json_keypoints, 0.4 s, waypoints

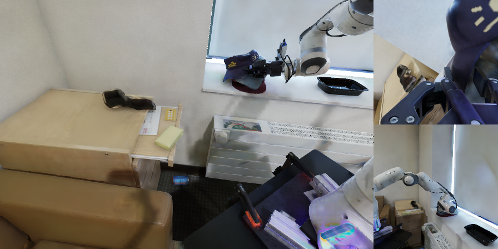R 649 -355 128, 73 64 -24, 26 -58 -77, 36. Camera 61 409 485, 63 -45 -63, -53 -84 6
{"arm": {"points": [560.4, -431.2, 156.7, 641.4, -338.6, 149.7, 655.8, -371.4, 106.5]}}

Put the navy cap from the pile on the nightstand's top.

{"arm": {"points": [561.8, -432.9, 155.3, 647.9, -351.4, 134.6, 653.1, -363.2, 119.2]}}
